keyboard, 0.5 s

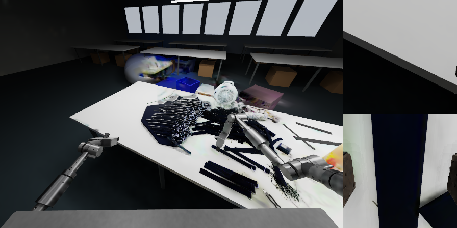R 378 768 572, 0 100 0, 64 0 77, 61. L -451 693 588, 0 67 75, 100 0 0, 78. Base. Camera 801, 0 61 79, 100 0 0

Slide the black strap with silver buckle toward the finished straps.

R> a3 f7 x1
